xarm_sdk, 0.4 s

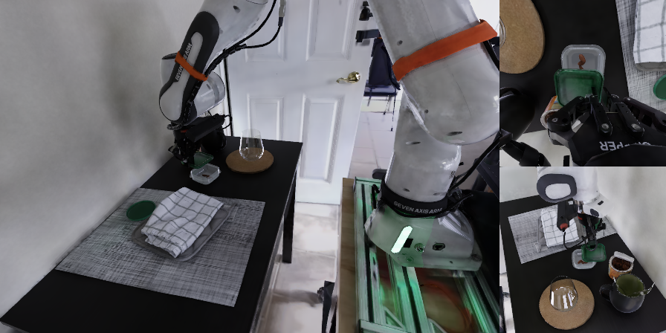R 620 -127 74, 12 -6 -99, 28 96 -3, 14. Camera 170 510 521, 29 -79 -54, -95 -31 -5
arm.set_servo_cartesian([620.4, -127.4, 74.4, -178.5, 7.5, 163.7])
arm.set_gripper_position(139)

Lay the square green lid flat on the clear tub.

arm.set_servo_cartesian([610.2, -121.2, 87.0, -179.5, 7.6, 164.6])
arm.set_gripper_position(0)
